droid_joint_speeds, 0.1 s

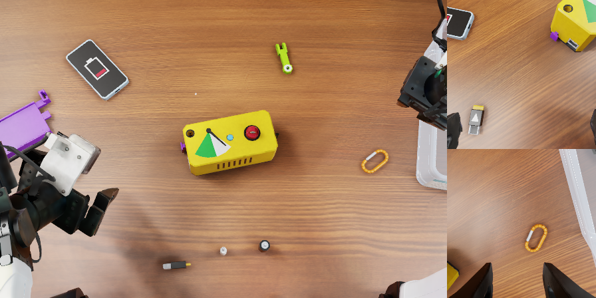R joints -10 97 83 -68 -6 22, 334 -288 158, 14 9 -99, -53 -83 -15, 36. L joints 18 49 37 -49 30 43, 222 234 152, 55 -34 -76, -54 -84 -1, 93. Camera 19 35 906, 31 -2 -95, -1 -100 1

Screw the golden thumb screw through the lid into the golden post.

[-0.02, 0.25, 0.29, -0.20, 0.29, 0.60, 0.66, 0.00, 0.00, 0.00, 0.00, 0.00, 0.00, 0.01]
